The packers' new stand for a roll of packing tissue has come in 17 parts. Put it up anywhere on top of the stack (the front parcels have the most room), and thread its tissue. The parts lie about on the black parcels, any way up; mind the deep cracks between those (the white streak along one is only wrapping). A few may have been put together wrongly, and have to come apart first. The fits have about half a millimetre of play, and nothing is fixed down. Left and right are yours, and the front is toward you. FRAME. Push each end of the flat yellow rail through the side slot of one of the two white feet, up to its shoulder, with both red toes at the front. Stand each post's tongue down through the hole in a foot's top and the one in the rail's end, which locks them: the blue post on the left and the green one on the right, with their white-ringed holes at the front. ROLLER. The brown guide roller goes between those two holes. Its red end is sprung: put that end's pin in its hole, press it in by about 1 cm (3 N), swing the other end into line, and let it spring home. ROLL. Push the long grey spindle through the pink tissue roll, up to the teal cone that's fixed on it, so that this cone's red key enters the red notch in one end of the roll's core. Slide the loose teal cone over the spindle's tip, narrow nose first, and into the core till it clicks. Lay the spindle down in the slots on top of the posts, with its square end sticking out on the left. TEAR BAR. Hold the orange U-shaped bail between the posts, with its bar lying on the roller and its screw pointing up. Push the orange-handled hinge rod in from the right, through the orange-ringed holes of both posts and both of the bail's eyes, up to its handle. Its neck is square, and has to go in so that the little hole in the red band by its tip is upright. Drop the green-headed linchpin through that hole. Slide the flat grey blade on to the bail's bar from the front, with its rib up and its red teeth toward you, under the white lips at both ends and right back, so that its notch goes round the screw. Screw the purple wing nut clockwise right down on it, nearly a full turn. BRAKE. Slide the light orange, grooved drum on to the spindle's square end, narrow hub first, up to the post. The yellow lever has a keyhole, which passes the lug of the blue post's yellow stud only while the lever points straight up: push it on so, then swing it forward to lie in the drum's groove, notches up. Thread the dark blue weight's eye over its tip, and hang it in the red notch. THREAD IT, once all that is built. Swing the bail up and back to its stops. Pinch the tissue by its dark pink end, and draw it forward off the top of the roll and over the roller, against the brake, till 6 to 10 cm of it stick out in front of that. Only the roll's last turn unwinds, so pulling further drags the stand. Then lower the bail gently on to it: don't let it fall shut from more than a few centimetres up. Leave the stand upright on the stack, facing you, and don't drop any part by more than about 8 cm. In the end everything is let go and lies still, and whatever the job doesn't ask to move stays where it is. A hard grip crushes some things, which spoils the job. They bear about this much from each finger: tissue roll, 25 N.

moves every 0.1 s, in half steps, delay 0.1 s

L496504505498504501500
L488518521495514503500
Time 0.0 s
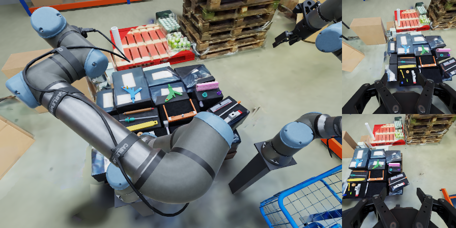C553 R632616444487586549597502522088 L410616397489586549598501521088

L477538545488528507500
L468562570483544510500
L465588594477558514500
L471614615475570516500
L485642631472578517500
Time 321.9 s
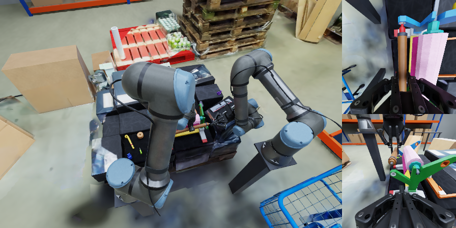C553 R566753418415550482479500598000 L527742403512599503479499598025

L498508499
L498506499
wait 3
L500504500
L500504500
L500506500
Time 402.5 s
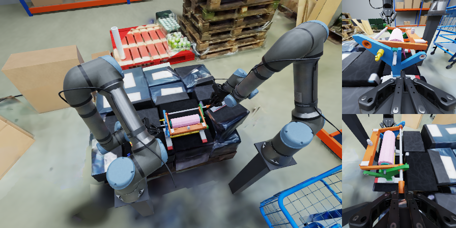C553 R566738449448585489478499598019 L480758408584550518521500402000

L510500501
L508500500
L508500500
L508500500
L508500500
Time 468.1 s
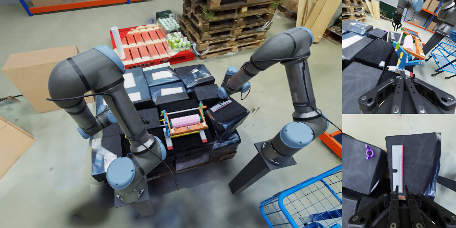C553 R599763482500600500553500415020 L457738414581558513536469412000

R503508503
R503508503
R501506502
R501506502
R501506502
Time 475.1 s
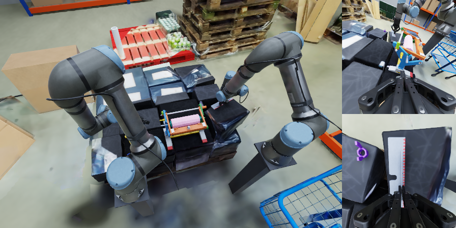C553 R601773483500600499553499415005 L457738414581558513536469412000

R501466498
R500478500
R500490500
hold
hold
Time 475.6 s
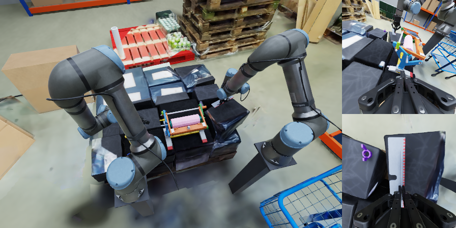C553 R601768483500600499553499415005 L457738414581558513536469412000

hold
L521496491505508504500
L576488468515526513500
L635480435529550523500
L664476406537564529500
L649478399538564527500
L601484423528546518500
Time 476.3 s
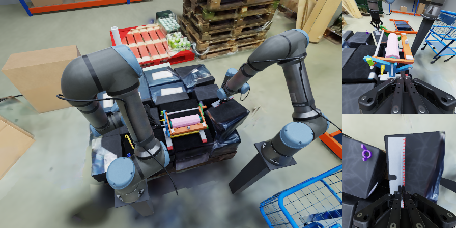C553 R601768483500600499553499415005 L480735402574567500510489401000

L546492461514522508500
L511498491504506501500
hold
hold
hold
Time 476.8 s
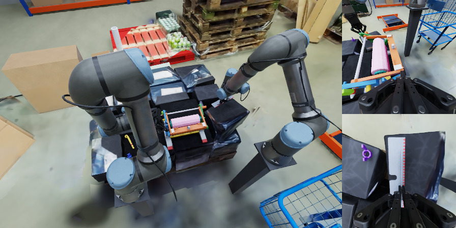C553 R601768483500600499553499415005 L490733395570572496496499400000

hold
R487484494
R456440479500504500495
R416384453500506500495
R387336422500510500495
R379310391500510500495
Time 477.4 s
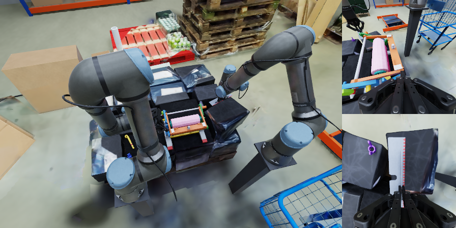C553 R591754477500600499550499414005 L490733395570572496496498400000

R389304364498512499495
R411316352498512499495
R439346356498512499495
R466384380500508500495
R484430418
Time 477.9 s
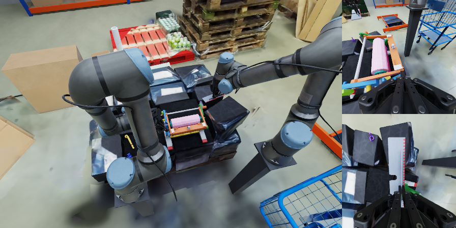C553 R570713448500600498542498409005 L490733395570572496495498400000

R496472463
R501496490
hold
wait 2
R493506496500502500495
R468512480500504500495
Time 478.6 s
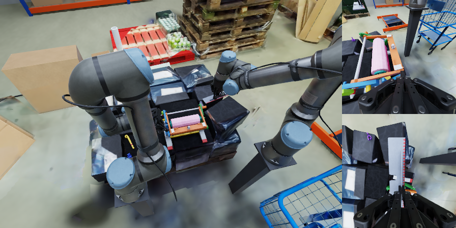C553 R569707440500600498541498409005 L490733395570572496495498400000

R433524458498508499495
R401534432499510498495
R380544410498512499495
R368548387500512500495
R367554368500514500495
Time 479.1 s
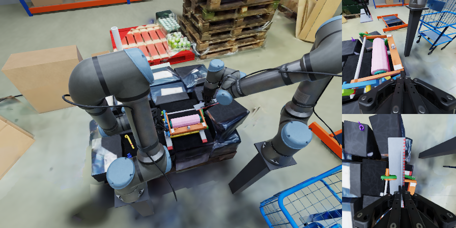C553 R550714427500600497535498406005 L490733395570572496495498400000

R377556355499514498495
R391554350498514499495
R408548355498514499495
R427542369500512500495
R451536396500510500495
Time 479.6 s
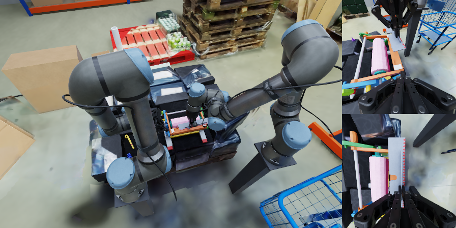C553 R525726395500600497524497403005 L490733395570572496495498400000

R469522435
R487510471
R498502491
hold
hold
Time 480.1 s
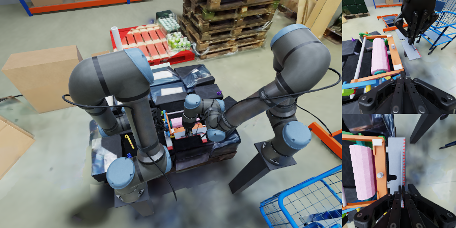C553 R520729383500600497521497402005 L490733395570572496495498400000

hold
R499506502
R499512504
R498514506
R498512506
R498512506
R498510506
R499508504
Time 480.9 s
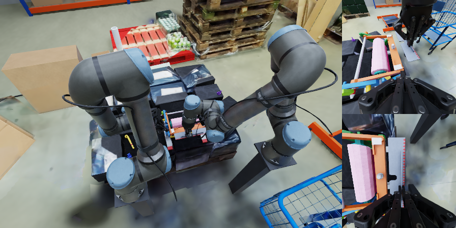C553 R520732384500600497521497402005 L490733395570572496495498400000

R497506503
R497508503
R499508504
R497506503
R497506503
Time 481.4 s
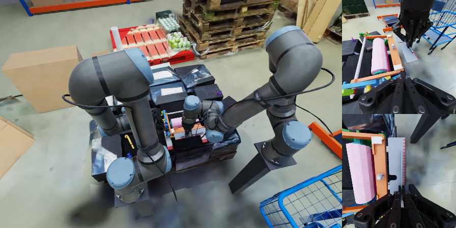C553 R520733385500600497521497402005 L490733395570572496495498400000

R499506504
R497504503
R497504503
R497506503
R497506503
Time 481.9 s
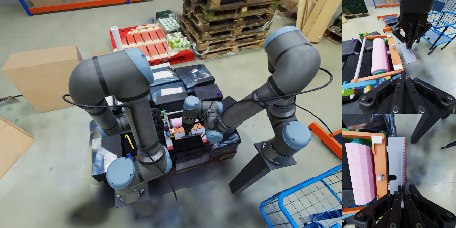C553 R520735385500600497521497402005 L490733395570572496495498400000

R497504503
R497504503
R497504503
R497506503
R498502501
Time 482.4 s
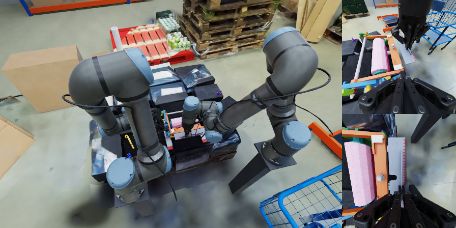C553 R520736386500600497521497402005 L490733395570572496495498400000

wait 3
R498502501
R497502503
R498504506
R499504504
R501506504
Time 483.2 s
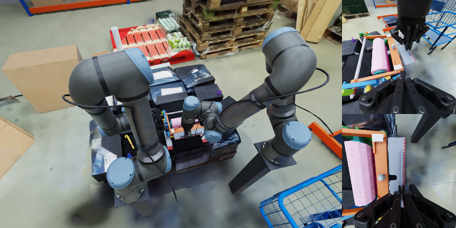C553 R519736387500600497521497402005 L490733395570572496495498400000

R499506504
R499506504
R499504504
hold
hold
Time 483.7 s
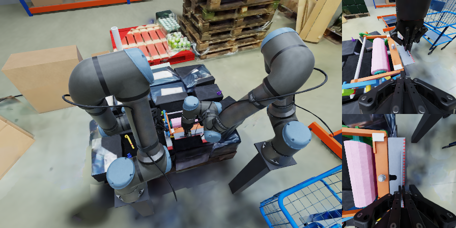C553 R519737387500600497521497402005 L490733395570572496495498400000

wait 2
R499502504
R498500506
R498500506
R499500504
R501500504
R500502506
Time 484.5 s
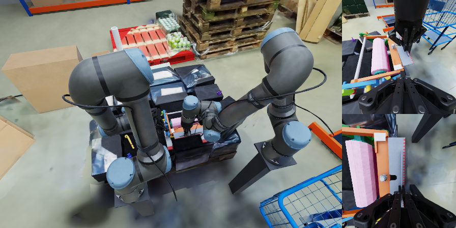C553 R519737389500600497521497402005 L490733395570572496495498400000

R501502504
R499504502
R500504500
R500506500
R499502502
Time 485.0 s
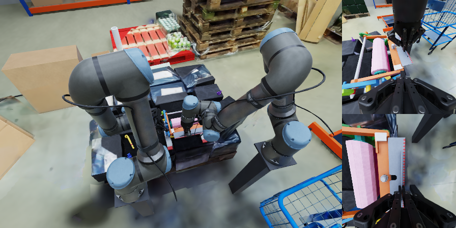C553 R519738389500600497521497402005 L490733395570572496495498400000

R499502504
R499500504
R501502504502500499495
R501500504
R500500506
